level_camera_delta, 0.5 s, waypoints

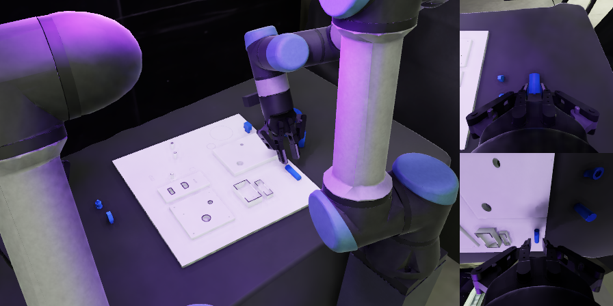R 142 776 899, 25 88 -41, 85 0 52, 27. L -382 764 717, 25 88 -40, -85 0 -52, 26. Camera 835, 0 65 76, 100 0 0

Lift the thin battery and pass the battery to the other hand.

R500527501 L499497501501500500501
